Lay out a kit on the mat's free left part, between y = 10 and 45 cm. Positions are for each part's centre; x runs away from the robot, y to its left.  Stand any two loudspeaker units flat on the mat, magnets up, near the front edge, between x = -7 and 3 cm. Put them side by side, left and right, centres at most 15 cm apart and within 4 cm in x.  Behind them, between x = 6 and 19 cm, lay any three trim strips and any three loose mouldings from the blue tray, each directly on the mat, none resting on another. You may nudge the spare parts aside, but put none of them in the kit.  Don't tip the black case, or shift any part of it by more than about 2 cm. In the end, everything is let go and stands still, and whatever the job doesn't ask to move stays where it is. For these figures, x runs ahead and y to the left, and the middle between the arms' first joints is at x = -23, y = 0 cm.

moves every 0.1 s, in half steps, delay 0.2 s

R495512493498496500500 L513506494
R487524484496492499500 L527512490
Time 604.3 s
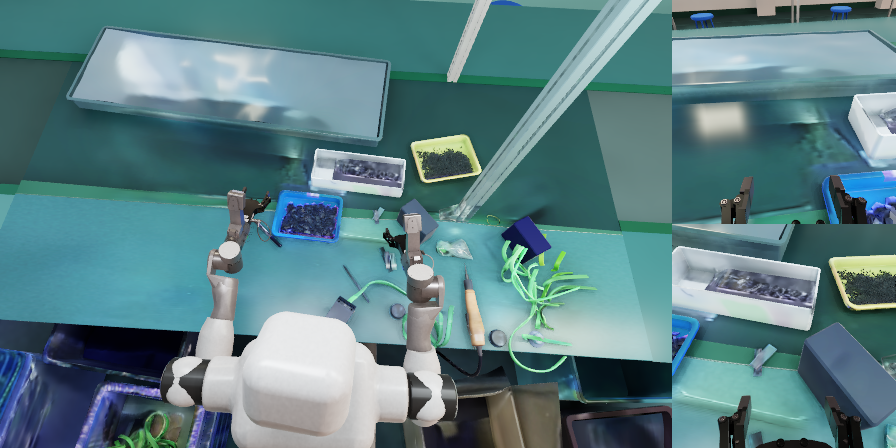C568 R549781360494560580600501508070e556771233 L434781394519528594598500480071e414773251

R485532478483472496500 L540520484484510502464
R483534478473454494500 L542524482469518507464
R502522486474448486500 L536510487463522512476
R502518486473444484500 L539506488460526514494
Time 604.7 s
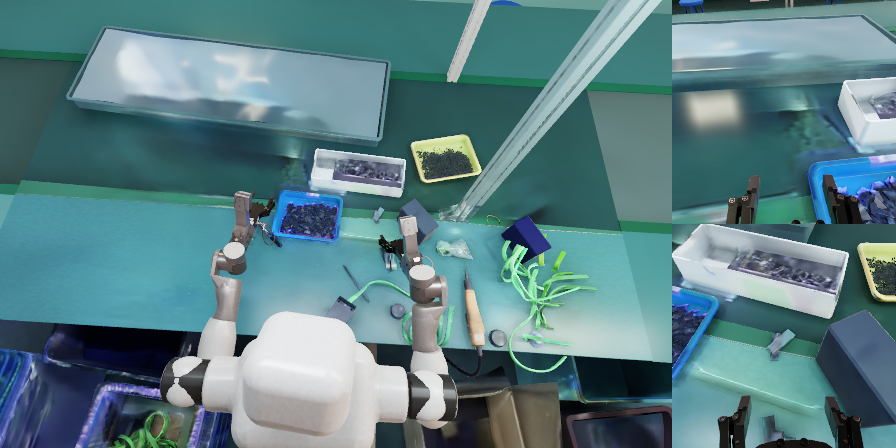C568 R545786356482566572597502523070e564768234 L439785391522537590597500476050e414773252

R506518485473444480500 L535504491460528518500
R508516489474444478500 L529506494461526520500
R509514491478444475500 L527508494461526522500
R511514492480444473500 L527508494461526524500
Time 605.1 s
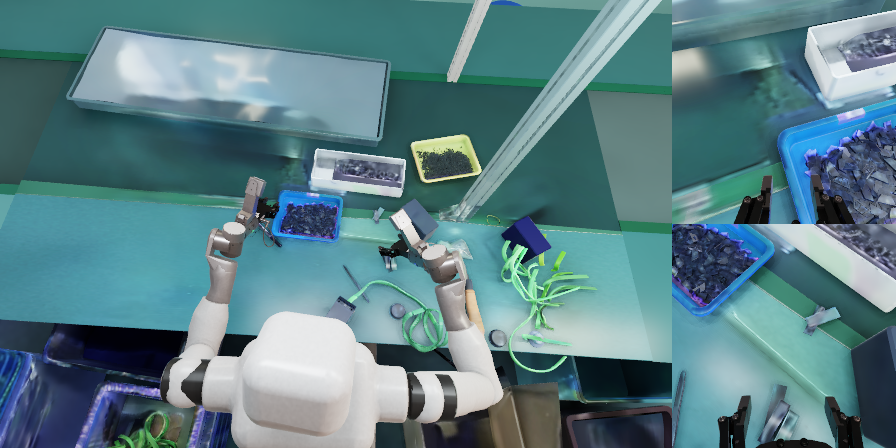C568 R542791351463583542577503564070e591751249 L447790387532568566590499457035e404766269

R507514493483446470500 L512522488455530535500e370306661
R505512495487446470500 L504532483448532544500e412274671
R501514492490442471500e501440575 L485536484447530552500e467256671
R499516492492442473500e496446569 L469534493450528556500e525260654
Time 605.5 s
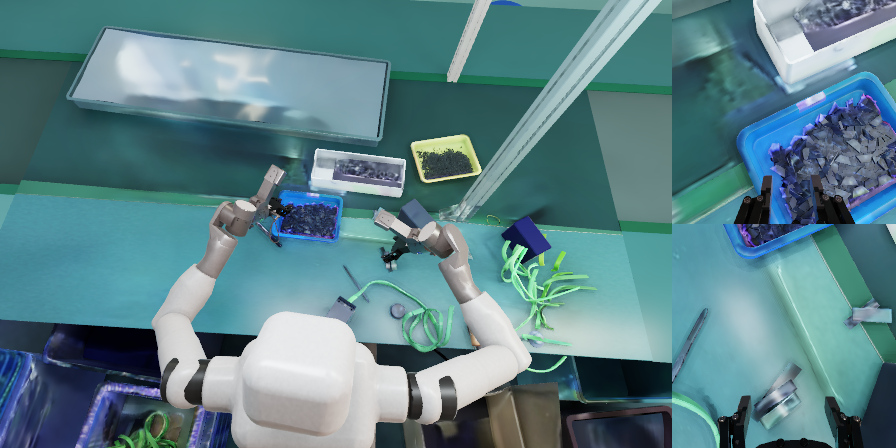C568 R543795347467593518549501587070e600737264 L459790385537580547582496443035e392751288

R501518492495444468500 L466530501456524557500e576286630
R497520490497448468500 L473524508464522554500e619322606
R493528491499464478500 L476524516480514541500e605386567
R495534493500480486500e492480525 L479524523496506525500e571448532
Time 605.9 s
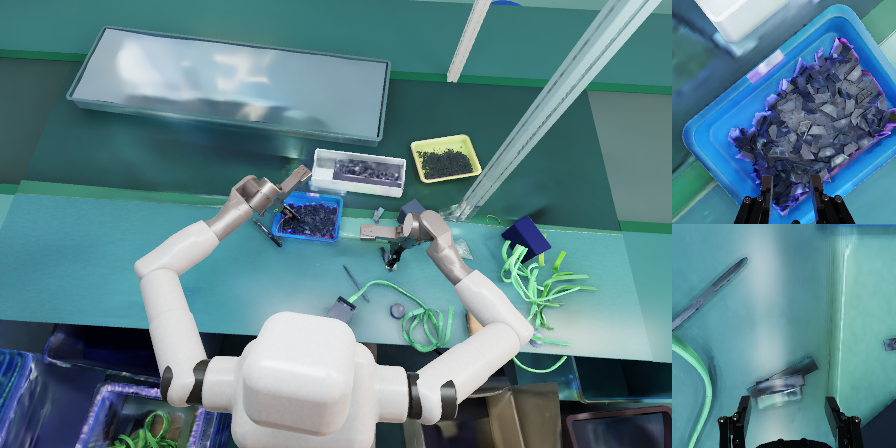C568 R542800344487599501505500600070e598728277 L463799378518598510568494427035e396719312

R499522494499492494500e498480514 L489518510499502510500
R502504502 L496508501
R501498506
hold
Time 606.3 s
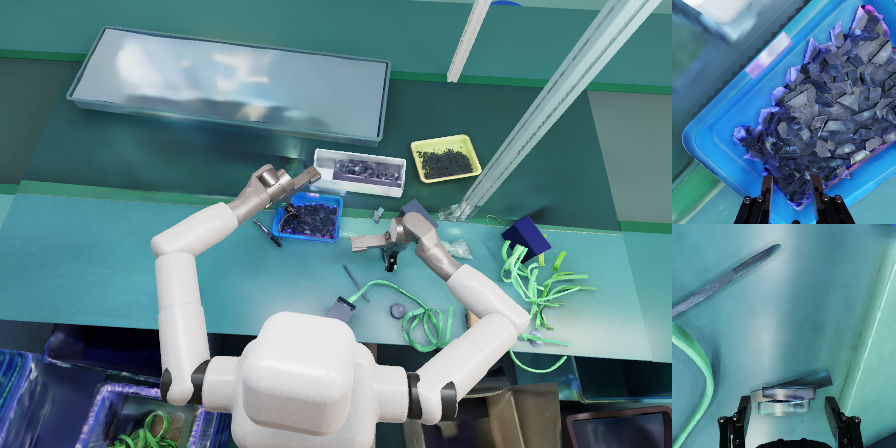C568 R542804343492600499497501600070e596726281 L460802380508599507566500425035e408708318

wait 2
R500516502 L507516507
R502534502 L514532514500502500500
R501540496 L514540510
R501536494e497492508 L509538507
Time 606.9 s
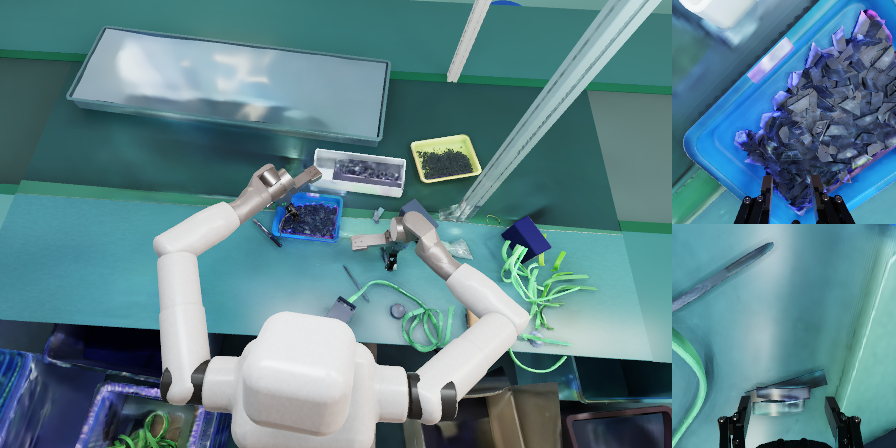C568 R542807344492600500497499600070e596726282 L462805382508599507566500425035e410709319

R501528496e500484512 L503530504e527496504
R506516501 L500524500e519490505
R503506504 L491510505
R502504502 L492506501
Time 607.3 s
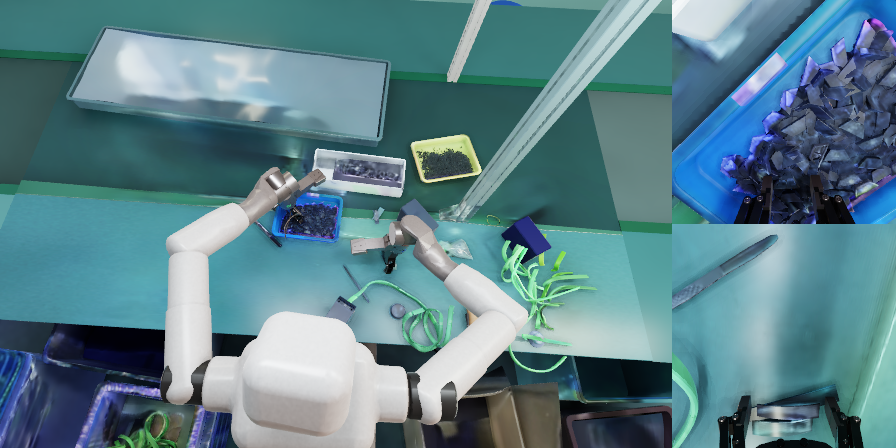C568 R542812343492600499497501600070e595726282 L464810383509599507566499425035e415710319

R502504502 L494506499
R502504502 L493506497
R502504502 L493506497
R502504502 L494506499
R502504502 L494506499
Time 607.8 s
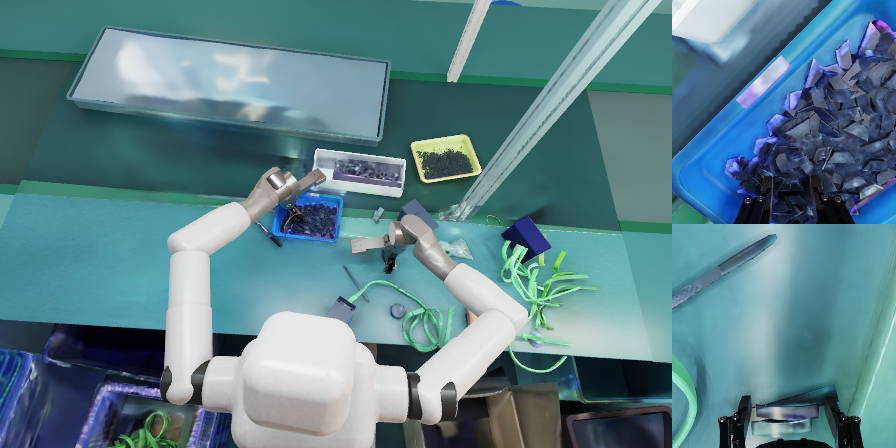C568 R542813343492600499497501600070e595726283 L464810383508599507566500425034e416709320

R502504502 L493506497
R502502502502500498481 L493504497498502500482
R502500502502500498481 L494502499498502500482
R504502497500500498487 L496502499500500500488
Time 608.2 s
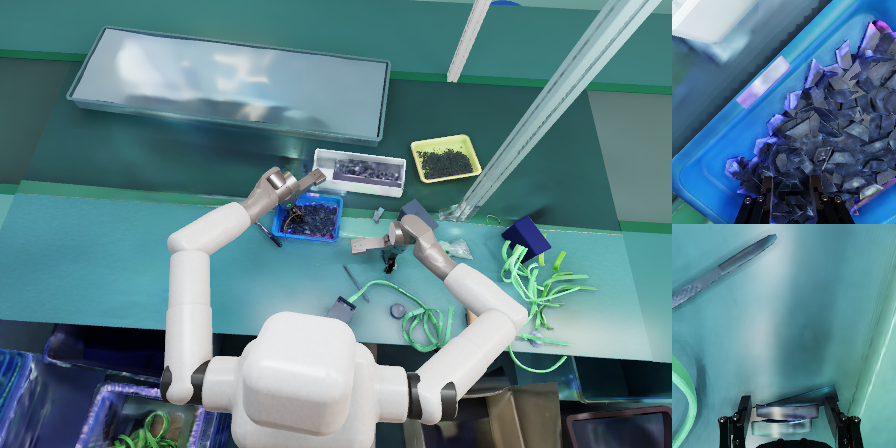C568 R542812344492600500497500600065e595725283 L464811383508599507565500424028e416709320

R503504495500500500493 L498500500500500502493
R503498495500500500493e503478508 L498496498500500500494e507482503
R503494495498500498493e505472509 L500490498500500500494e505474503
R504476497 L496472503
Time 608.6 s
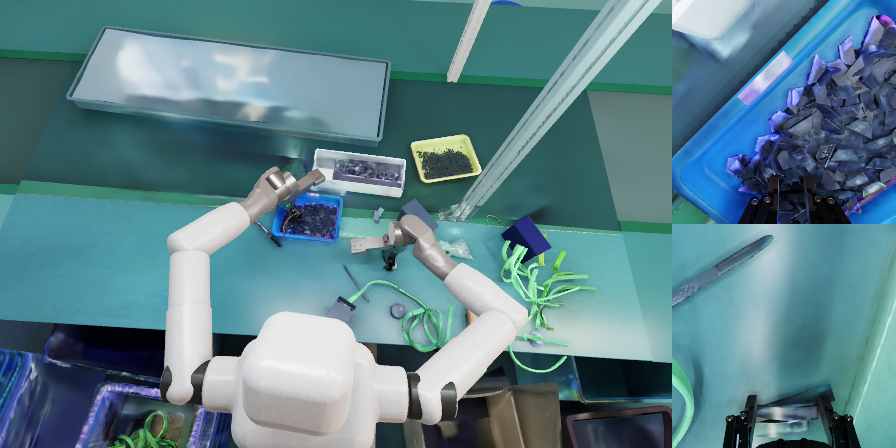C568 R541812344492600501497499600059e595724283 L464811383509599506566499425023e416708320

R502458502 L500456502
R500452502 L500452502
R502456502 L503454504502500498504
R500474502e508472501 L505472503e502472500
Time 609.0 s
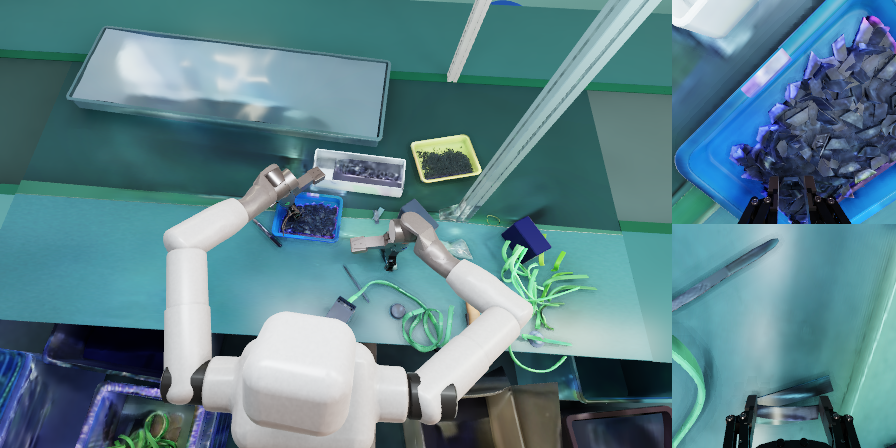C568 R542806343493600499496501600059e596720284 L463804383507600507566500425023e416703320

R502490502e504478501 L502488502e506482501
R506496501 L496498503500502502490
hold
L500498502500500500504
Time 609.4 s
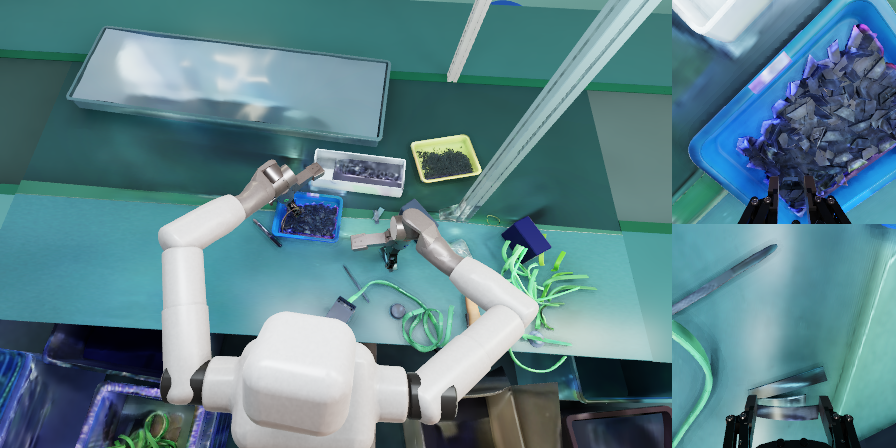C568 R542803344493600499496500600059e597716285 L463801383508599507566500425023e415699320

hold
hold
hold
hold
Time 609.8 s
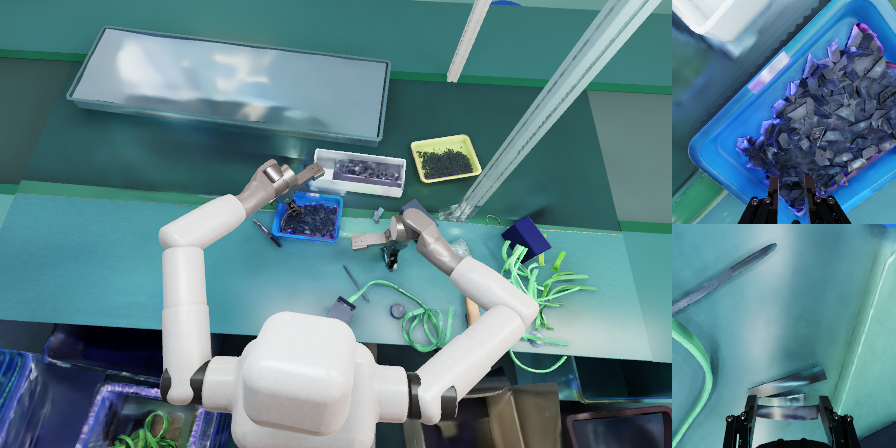C568 R542803344493600499496500600059e597716285 L463801383508599507566500425023e413699319

R488486500501500504490 L491486495
R474472500501500506490 L482472490502500498500
R436470501500490524504 L450474477514494486500
R401478501498482541500 L424484463522490474500
R385492499498474527490e467504537 L398496442513484482500e350486431
R376498496498466510490e441498565 L400500436505478491500e387488432
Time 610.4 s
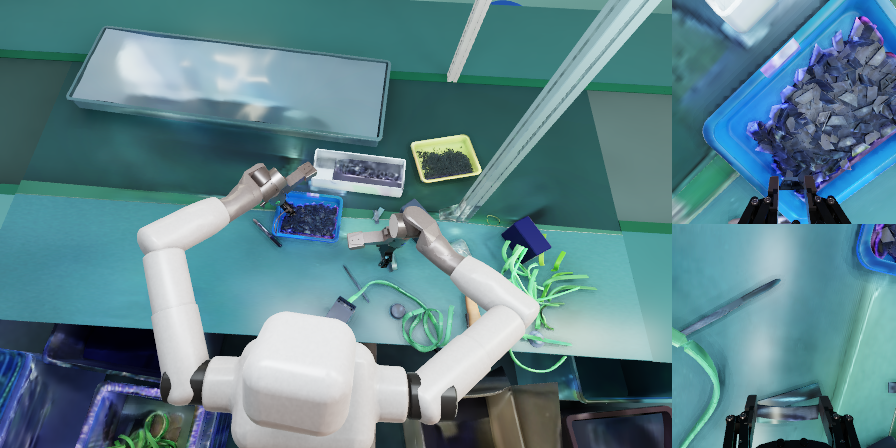C568 R530797343477597498490500599059e595716287 L453797380516597517568501427023e399696314

R368496497500456502504 L396504441502476498500
R370496499500456500500 L394506443500474498500
R368500497502454500490 L394508443498472498500
R368502499502454498490 L394510443500472500500
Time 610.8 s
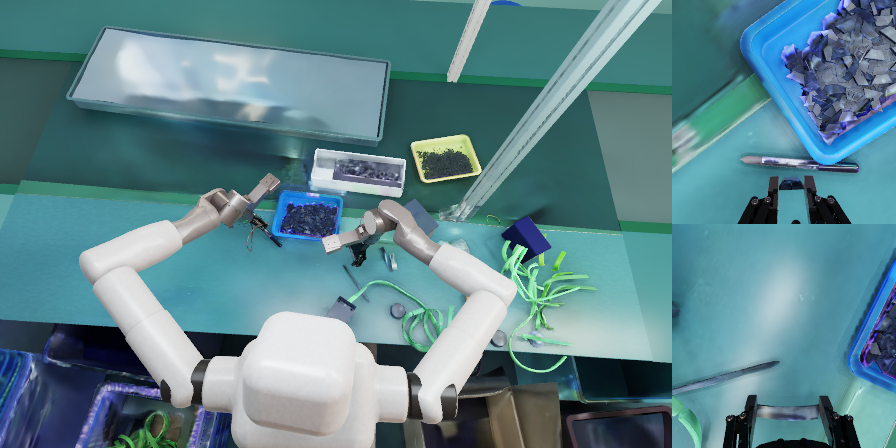C568 R505797342474596489463500593059e582717298 L432797368516596522580500440023e376695300

R370508497502456498504e374480561 L395514445500472500500
R370514497502456498500e364478548 L396520443498474498500
R381528501510462488490 L401530446488478504500e463522439
R383540499516468484490 L408538449481480509500e481520466
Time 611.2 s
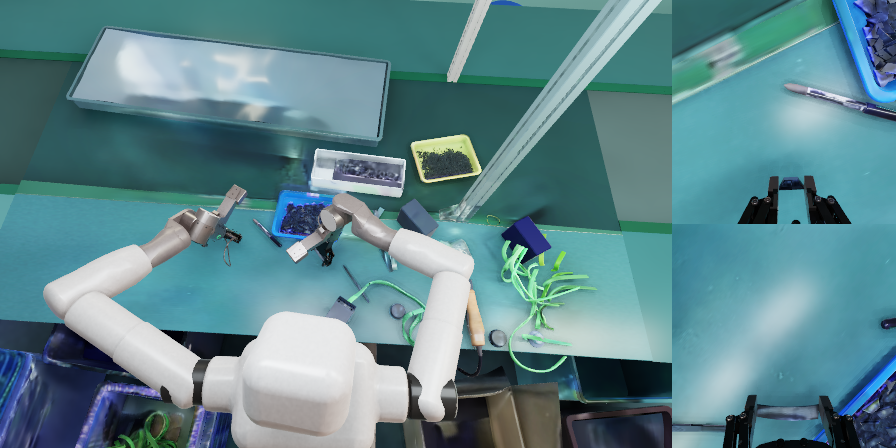C568 R479799342480596483435500576059e558716309 L410800358512596525590500456023e364697286

R414548493514478486504 L436544467483488507500
R444554492512488488500 L461548480486494504500
R475548498507496493490e450508493 L482544487490498503500
R487536494e471506496 L493536493
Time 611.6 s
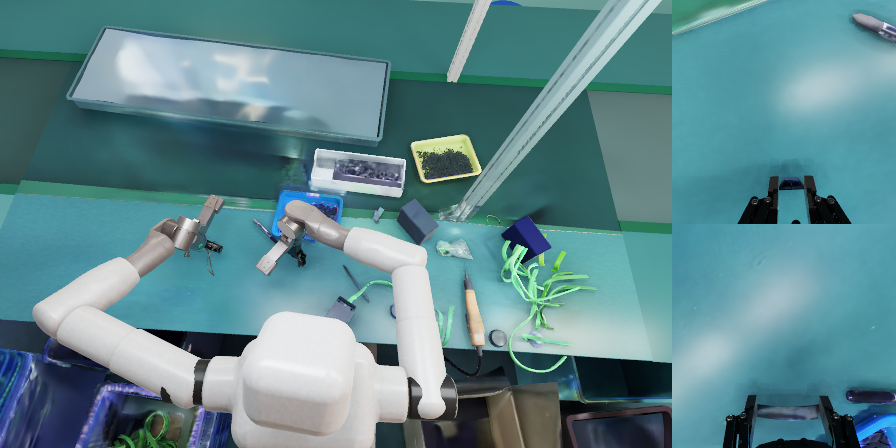C568 R462808342492599492424499565059e537717312 L397807351506599515594500465023e361699281

R500518500502498498514 L497520496498500500514
R498508498500498500511 L497510496500500500511
R495504497500498500508 L500504498500500500507
R498502498 L499504496
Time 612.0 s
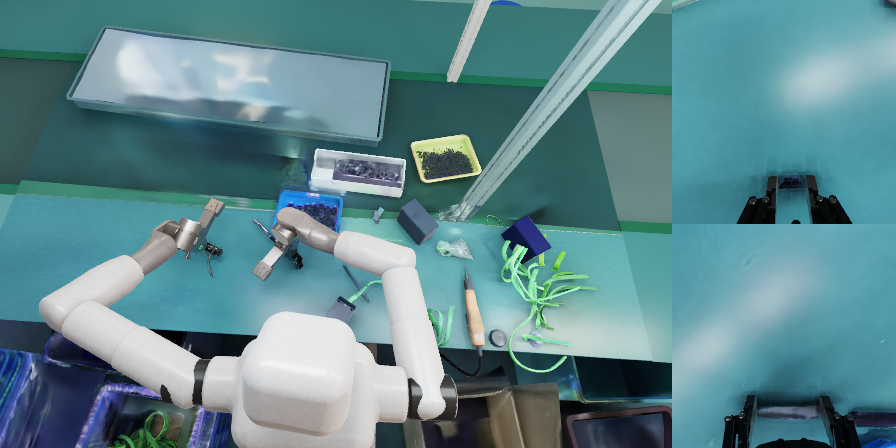C568 R460812342493599492424500565067e532718311 L396811350505599514594500465033e362700283

R498502498 L499502494
L499502494
L501502496
hold
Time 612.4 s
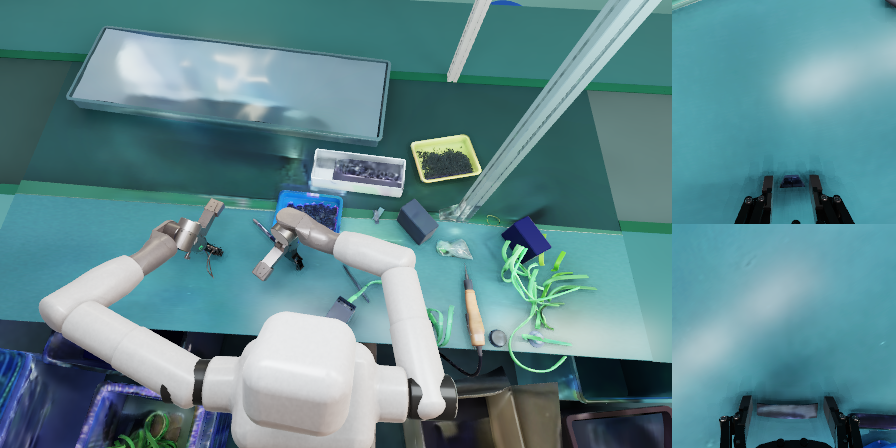C568 R460812342493599492423500564068e532718311 L396812350505599513594500465033e362700283

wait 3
R506478499498502502500 L504482501
R514456500 L507466503
R559440503488512512500 L540448522515508494500
R598436504479520519500 L570440534529516490500
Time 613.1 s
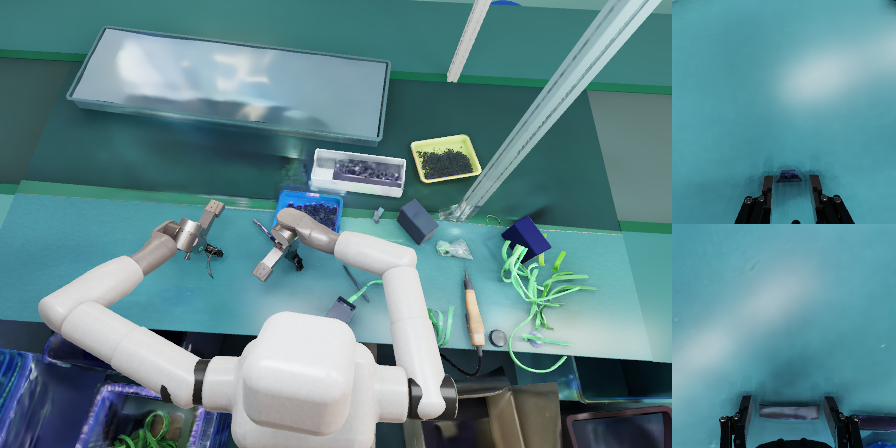C568 R461810341493599491424500564068e535717311 L396810349505599512594500465033e361700282

R633452513486530514500 L596452536521526491500
R637468510497536507500 L607466539509532495500
R640484504498540502500e636466462 L616478546506538497500
R640490504498542502500e624468449 L612484546502540500500
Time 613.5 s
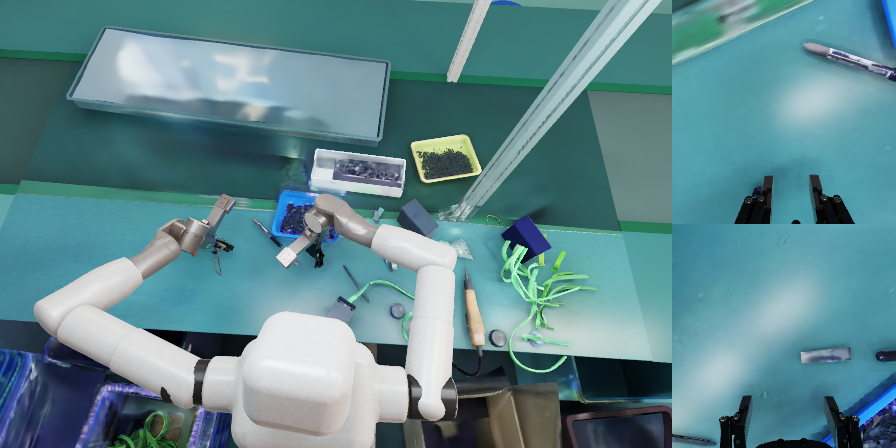C568 R484800341481597484437500578068e561712309 L414801355513596523587500450033e363698284

R646494505500542500500 L614492544500542500500
R644496503500542502500 L614494544502542500500e565504573
R642500501500540500500 L612498544502538500500e573508570
R644504501500538498500 L613500542498536500500
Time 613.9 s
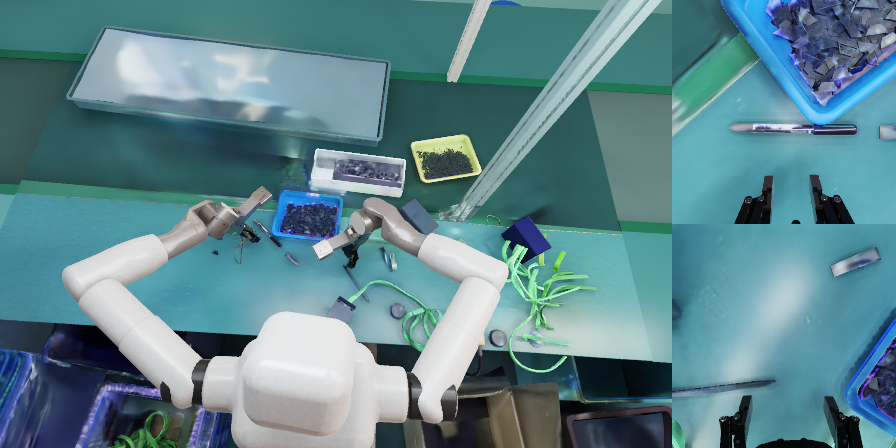C568 R508799342476596489460500591068e582708300 L434799363519596519571500429033e373697298

R640510502504534483500 L607504541490530514500
R636516502505530469500 L601508540486524528500
R591524501504514475500 L575520531491514522500
R559534499504506483500 L546530524496504511500
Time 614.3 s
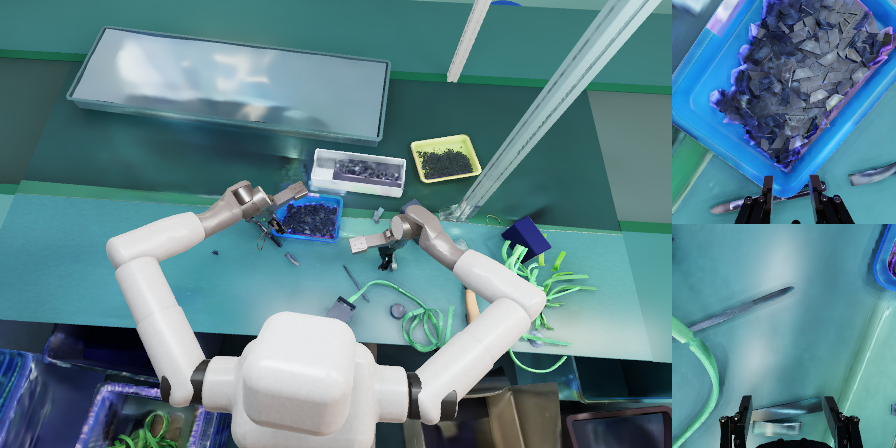C568 R540802342485599498487500599068e597707287 L458800371514599507550499413033e394697313

R528524500501502492500 L510524511499500506500
R512510496 L503508506
hold
hold
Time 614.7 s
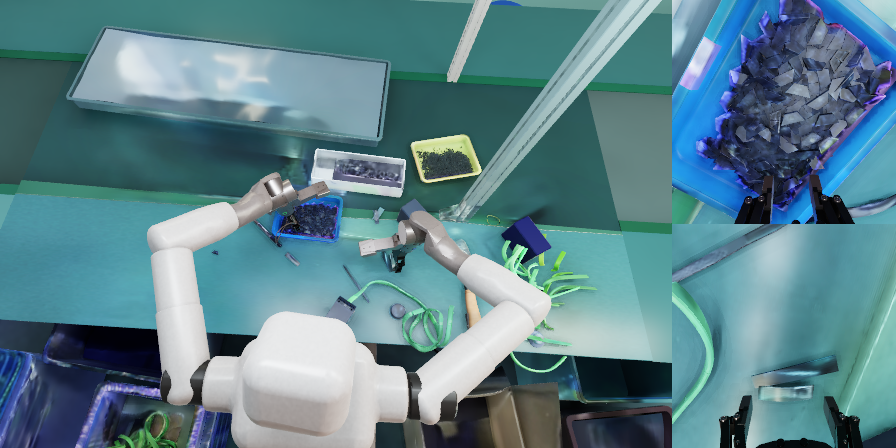C568 R548806343493600500489500599068e599706285 L464804373509599505548500412033e409699319

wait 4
R500512498 L509512505
R500526498500498500500 L518524510500504500500
R500528498 L517528508
R500526498 L509526505
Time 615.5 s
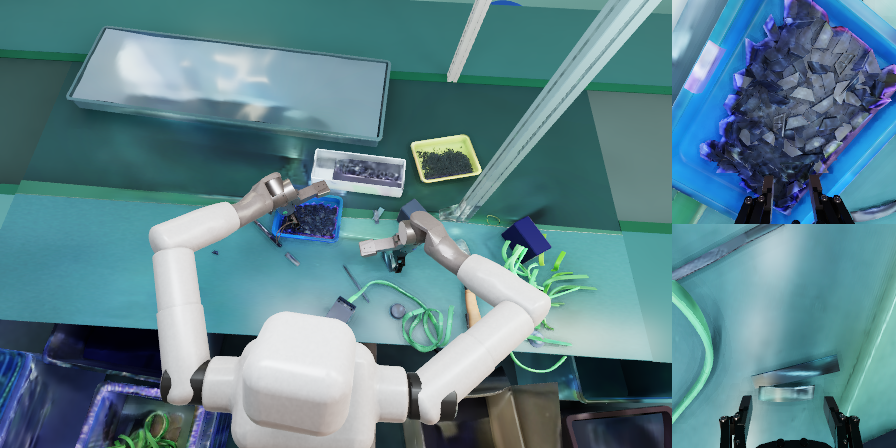C568 R548808342492600499488500599068e598707286 L465806375509599505547500412033e410700319

R500518500 L502520502
R500514500 L500516500e512500502
R498508502500500500483 L500508500500502500483e512494502
R498504500500500500483 L499502504500502500483
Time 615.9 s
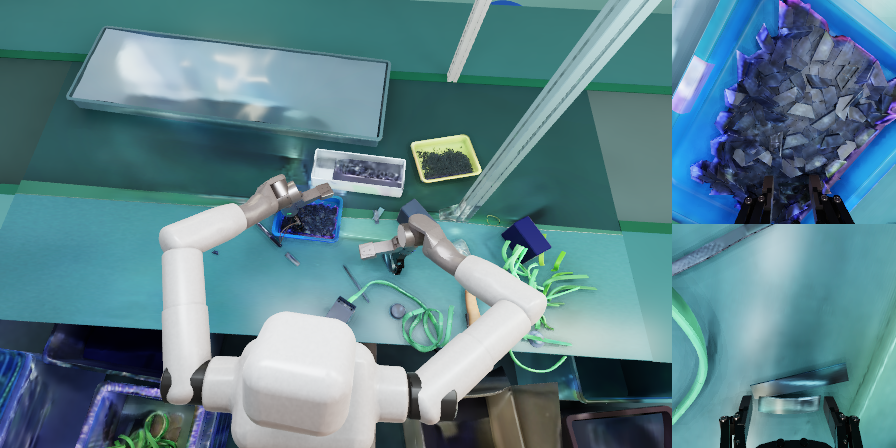C568 R548812342493600499488500599068e598709286 L467810375510599505546500411033e414703320

R498502500500498500489 L498502500500500500489
R498502502502498500493 L498500502500500500494
R498496502502500500493 L500494498500500500493
R498492502502500500493 L500490500500500500493
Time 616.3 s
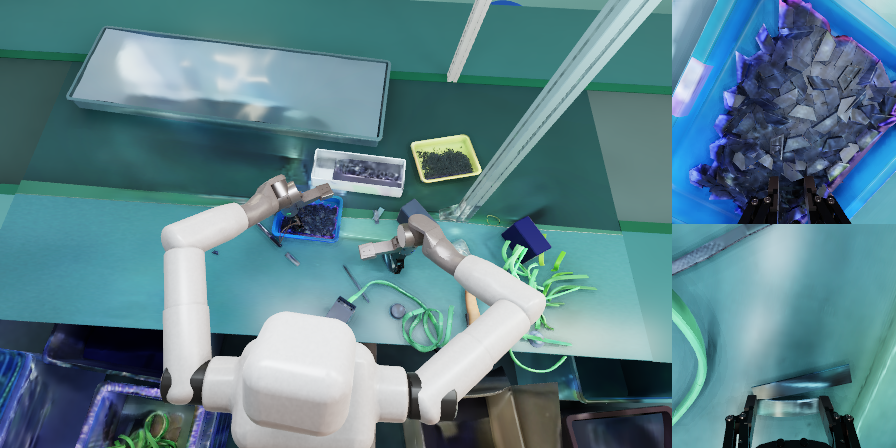C568 R548813342493600498487501599059e597709286 L467811375510599505546500411023e415702320

R500474502 L500472500500500500504
R502458502 L500456502
R501452506 L503450504500500500490
R499454506 L502452502
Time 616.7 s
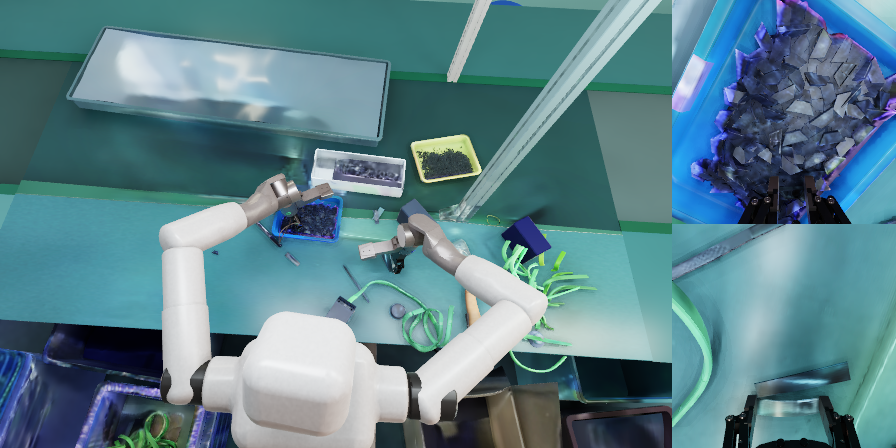C568 R548809341493600498487501599059e598707286 L466807375509599505545500411023e414699320

R499470506 L502470502500500498504
R499488504 L502488502
R500496502
L502498502502498500490
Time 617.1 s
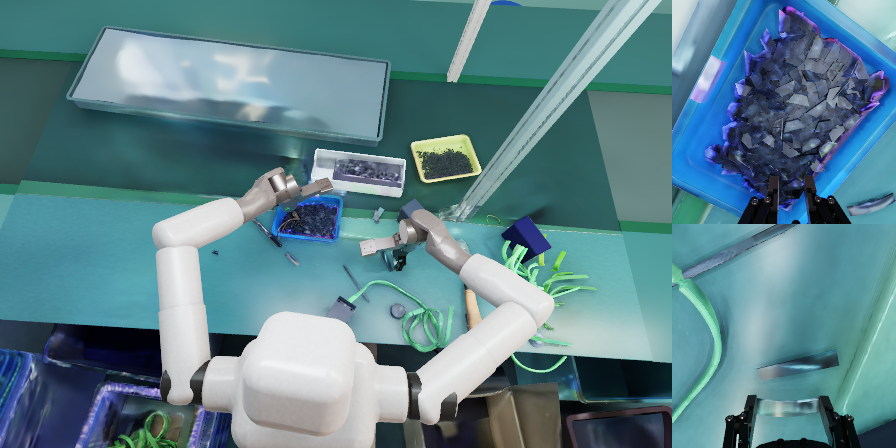C568 R548803342493600499487500599059e599705285 L466801375509599504545500411023e413696319

R500496502
R498496502 L502498498500500500504
hold
hold
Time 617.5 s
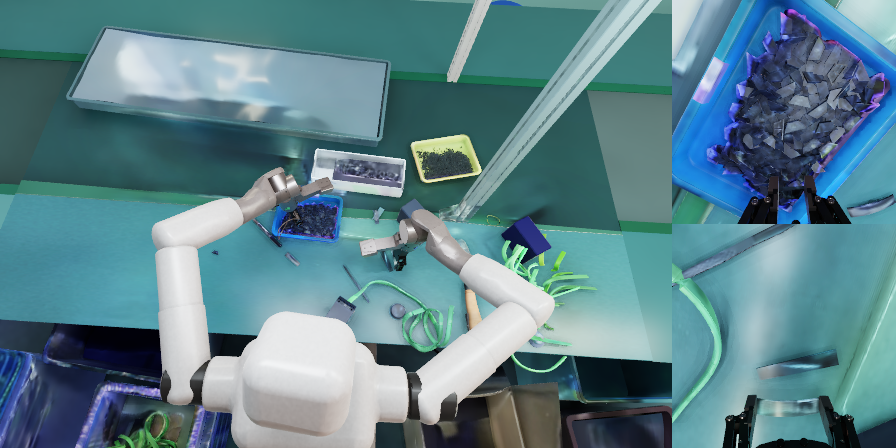C568 R548803342493600499487500599059e599705284 L467801375509599505546500411023e413696319

hold
L500500502500500500490
hold
L500500502500500500504
hold
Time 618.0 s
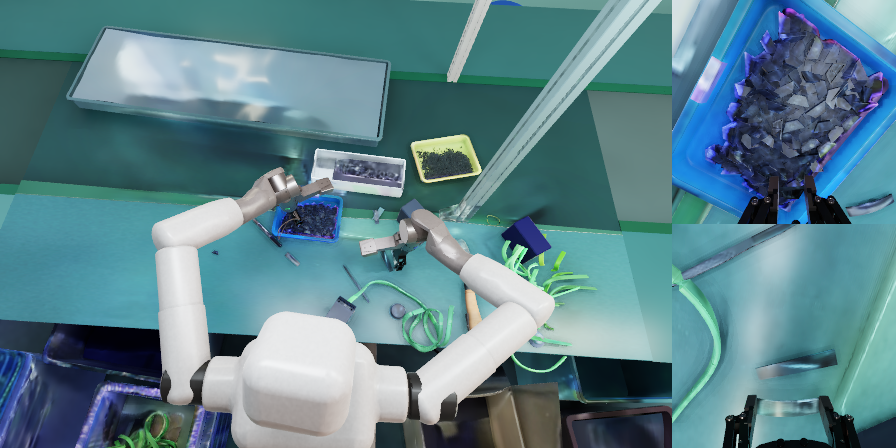C568 R548803342493600499487500599059e599705284 L467801375509599505546500411023e413696319

L500500500500500500490
R488486500498500502490 L491488495
R473472498499500504490 L485474492502500498504
R433472498499492520490 L455474482508494485500
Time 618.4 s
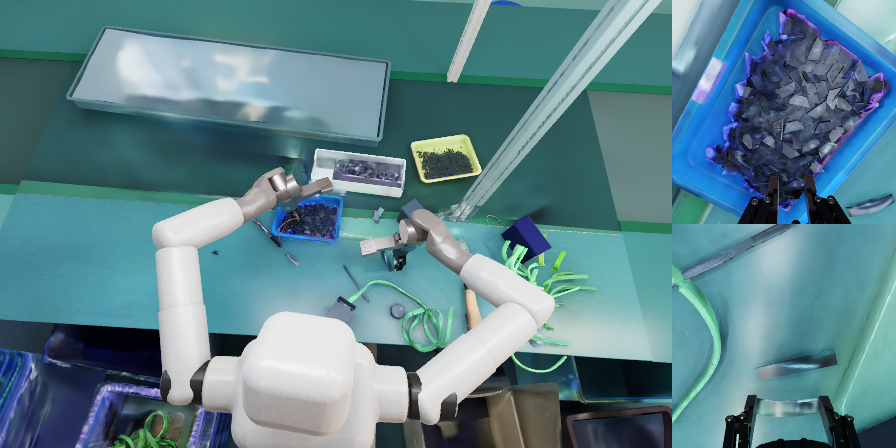C568 R548802342492600499488500599059e599705285 L466800375509599505546500411023e411695319

R398480493495486537490 L433480471514488472500
R383492491496480527490 L407492457511478478490
R381500491498474510490 L406496449506474487490
R369500487499468504490 L408498449501470494504
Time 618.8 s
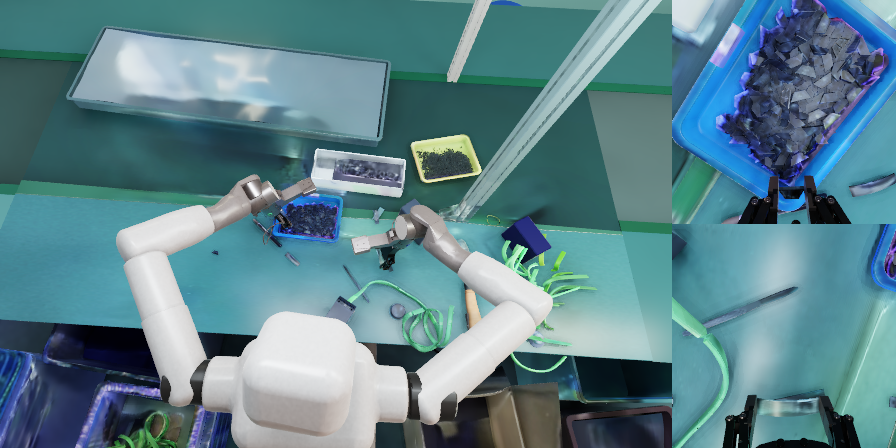C568 R530797341475597495480500598059e596705288 L453797370520597514553501415023e391694311

R371500487500466502490 L404498452500466498500
R371502487500464500490 L402500454500464498490
R371502489500464500490 L402504454500464498490
R369504489500464500490 L400508452500464500504
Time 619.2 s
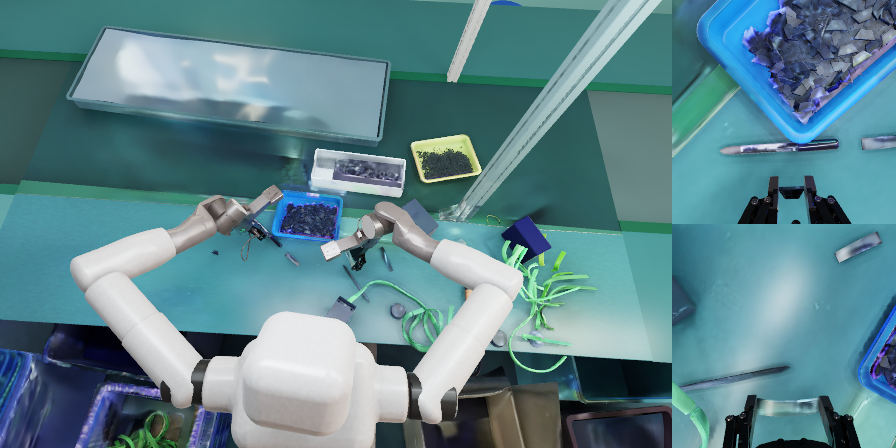C568 R504797338476596489457500590059e582707300 L433797361519596520572500430023e372695296

R371506487500464500490 L402510452500464500500
R371514487500466500490 L404516452498466498490
R371518489500470498490 L404520452498468498490
R377532488507474491490 L411532457489474506504
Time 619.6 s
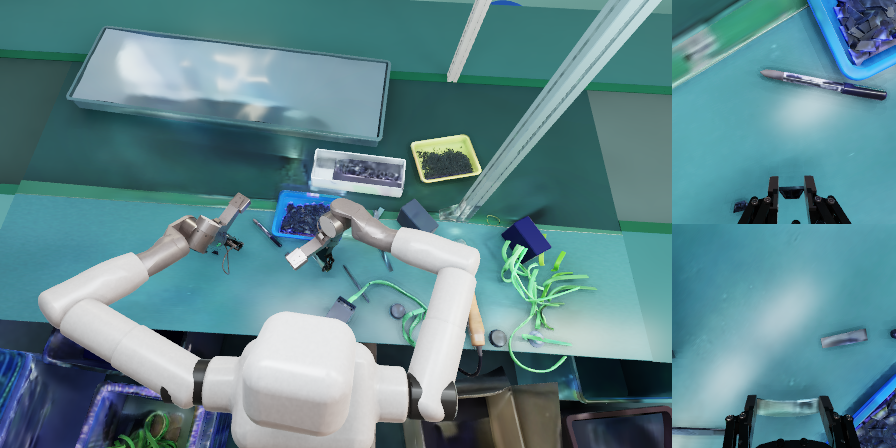C568 R481797337479596484438500579059e563709309 L415798353514596524586501448023e362697283

R383544489514476486490 L421542461477478509500
R417552486516482485490 L448544475481486507490
R448554490514490486490 L468544487489494506490
R477548495509496491490 L489538492494498503504
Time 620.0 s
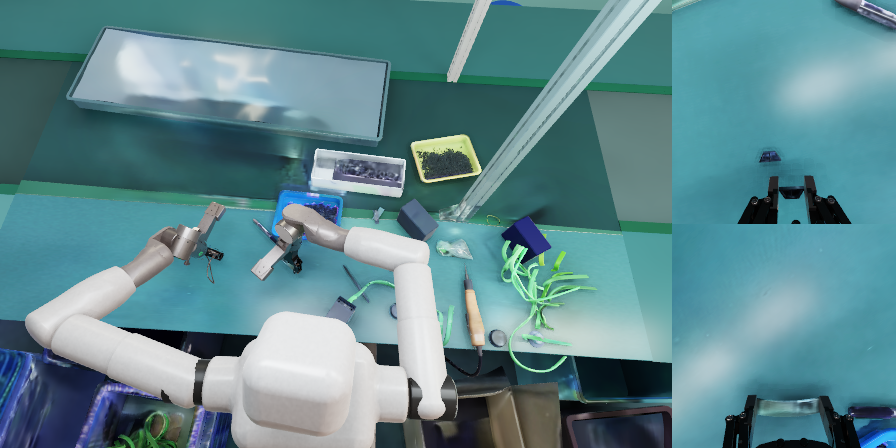C568 R456804335489599489425499566059e536713312 L397806345506599515594500465023e358699276

R487538494 L495530495e503514506
R495522495498502500514 L497518496500500500514e500512500
R495510491496502503511 L499506496500500498511
R497502496498500502508 L500500500500500498507
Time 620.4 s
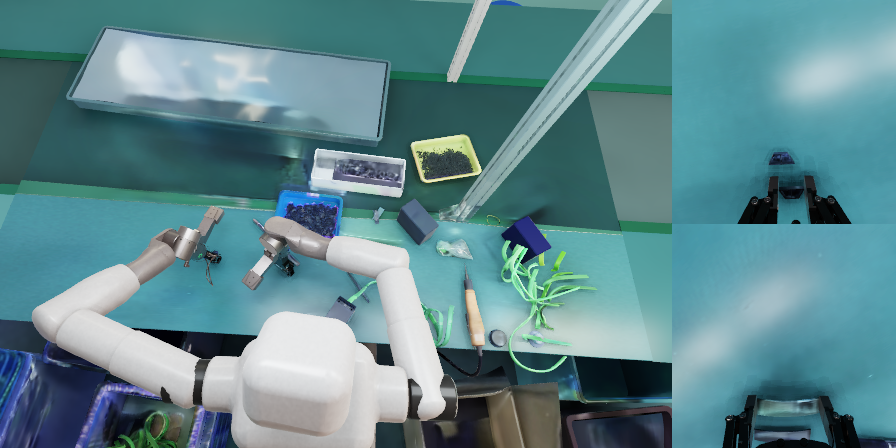C568 R453812335494600492424500565061e528718310 L396812344504599513594500465026e359701278

hold
hold
R500504498
hold
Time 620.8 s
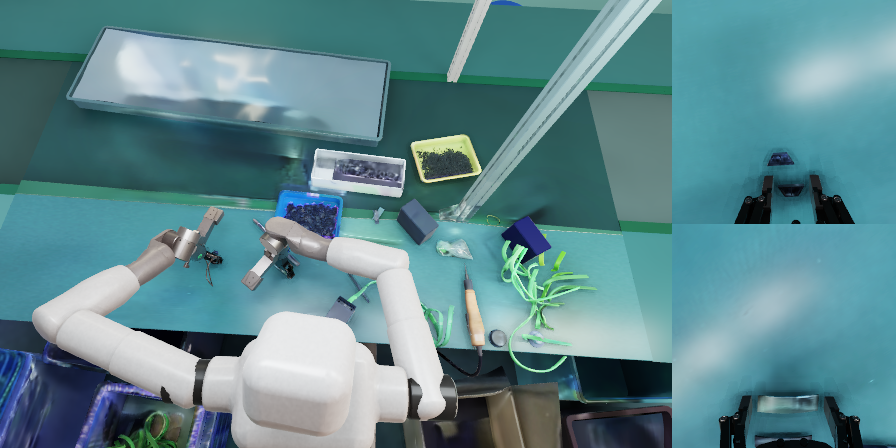C568 R453812334493599492424500565069e529720310 L396812343505599513594500465033e359701278

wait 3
R506480501 L505480503
R512462500 L511460504502500500500
R541446506488518512500 L550446525518492495500
R568444510477536524500 L584442538529486490500
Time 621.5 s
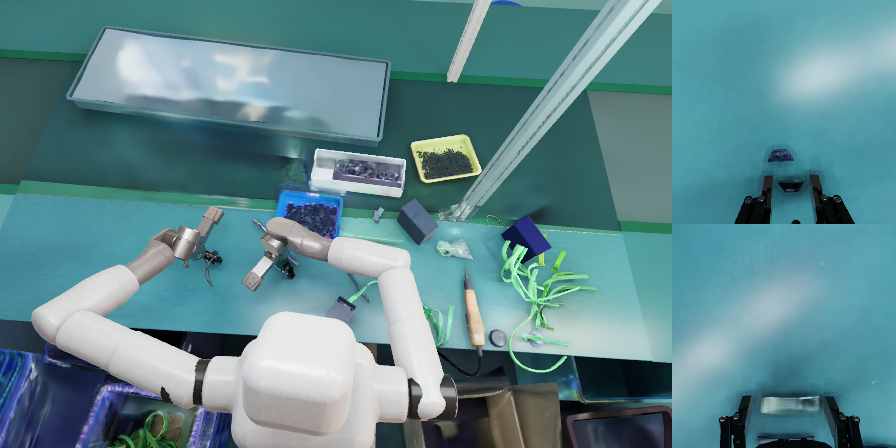C568 R454810334493599491424500564069e532719310 L396810343505599513594500465033e359701278

R598458522485556518460 L611454542519488493488
R604472517495564509460e637488484 L618470545506486497488
R598484508498562502472e621494472 L629484552502504500492
R597490510500562500491 L625492550502520500500e564514590
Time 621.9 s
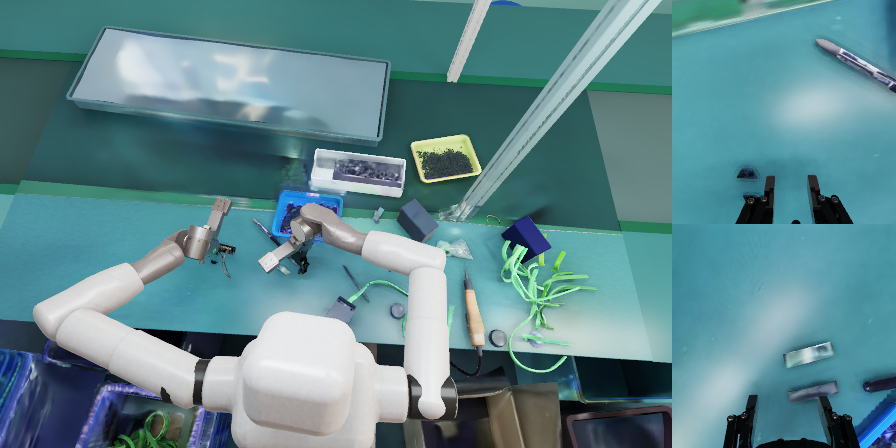C568 R470800336475596487452500588037e556718309 L416799352507596526597500477023e363700283

R586494506498564502500 L622498549502526500500e567522581
R585498504498564500500 L624500546500526500500
R581500504498564500500 L624502548500526500500
R579500502498564502500 L625502550500526500500
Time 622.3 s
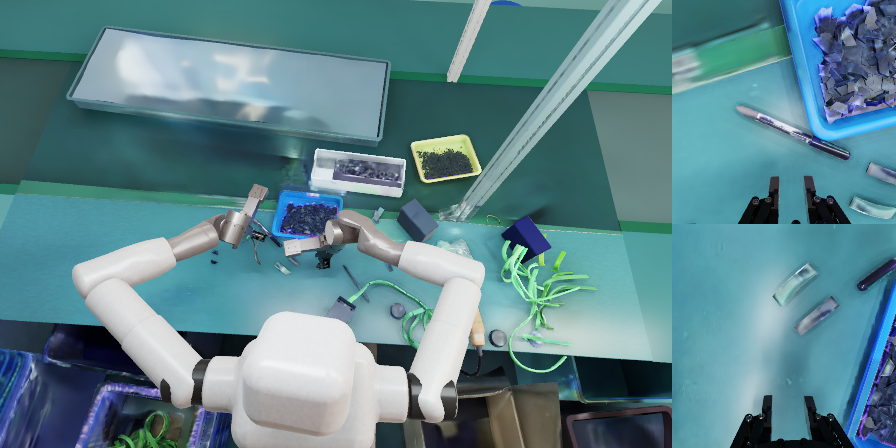C568 R487799338473596498491500600029e574720302 L438798361510596526593500464022e375701299

R579502500498564502500 L622504549500520500500
R579504500498566500500 L624504548500516500500e601532552
R581506500498564500500 L603506539500482498500e594544537
R604504509499574496500e555478451 L583508530500448498500
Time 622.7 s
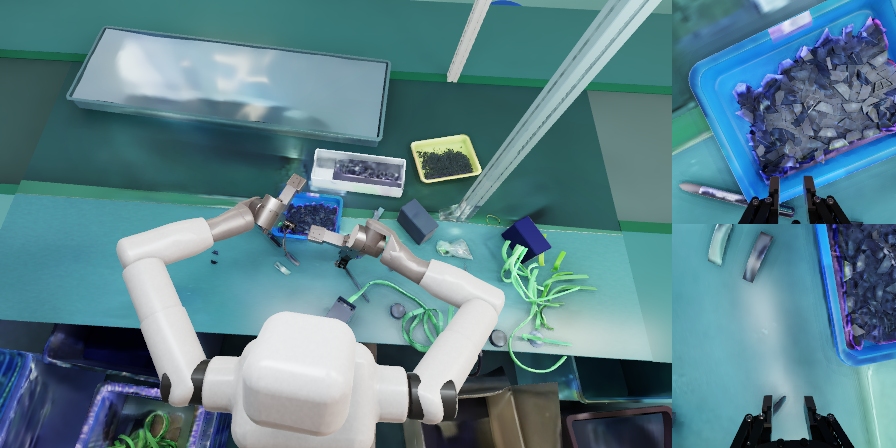C568 R503799339473596511540501592029e588728289 L465798373513596524585501447022e396704314

R627504512499582496500e557498433 L556508520498436500500
R637506508497586496500e556502427 L540506512500436498500e563560505
R648516504491584493500e547492438 L528508510500436500500e556572498
R652522504486576490500e538480454 L532516499497436496500
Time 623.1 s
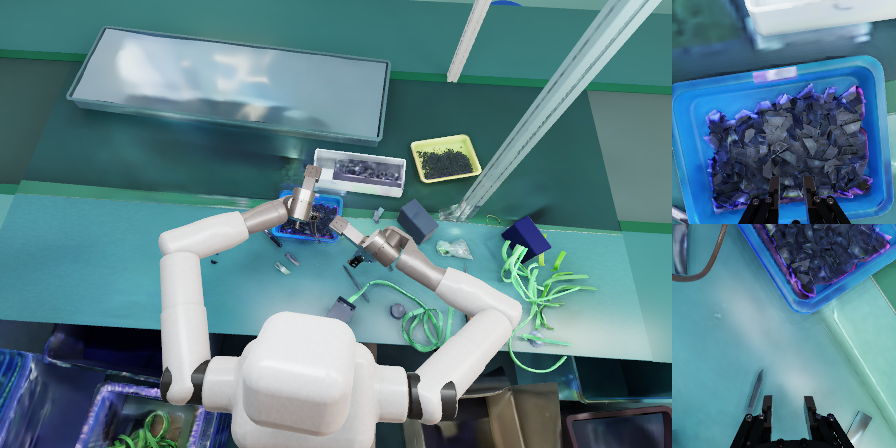C568 R517799342479596520570501571029e595726283 L476799378504596528598501482022e411711319

R608530506491540491500 L536524501497454496500
R559534505495512495500 L531532505498470498500e559548489
R524524498 L516524502498484500500e535538489
R508512497 L509516491495494497500
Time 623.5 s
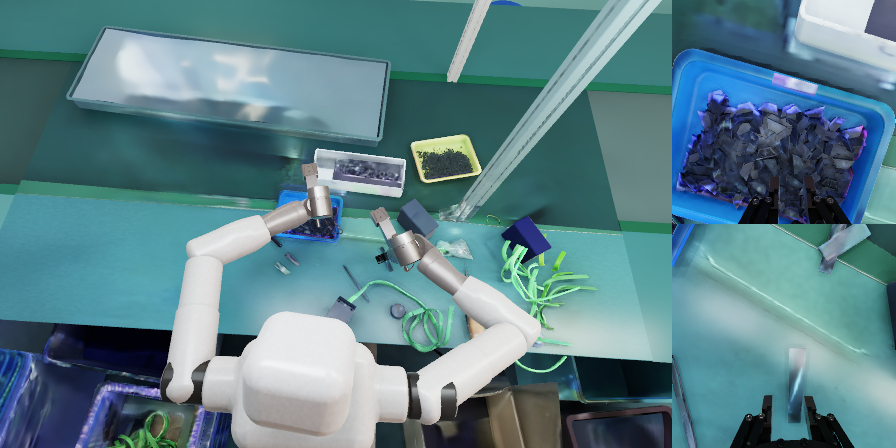C568 R542804343492598520593500538029e601725275 L482802381493595529598501522022e423721318

L499502496
hold
L501502496
L502502498
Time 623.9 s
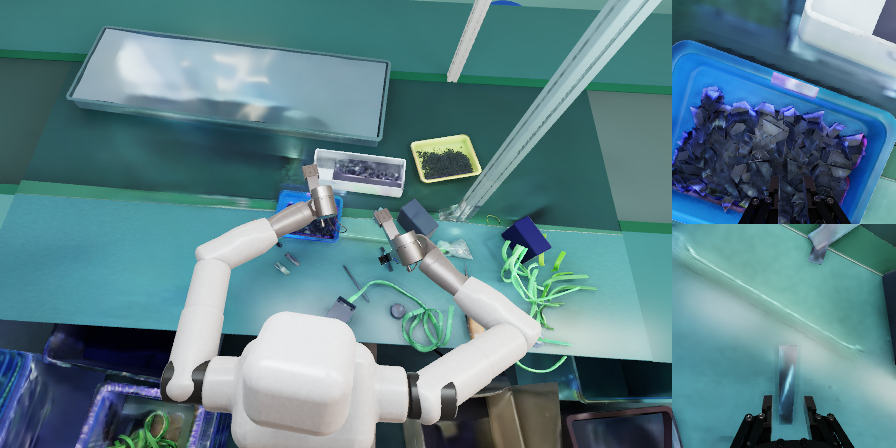C568 R543806343493598519593499537029e601725274 L483804380493596527597500524022e426725317

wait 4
R497512508 L499512508
R495524519 L499524518
R494528515 L494528517500498502500
R496526511e492494517 L496528511e518532487
R497522505e496486515 L497522505e512534486
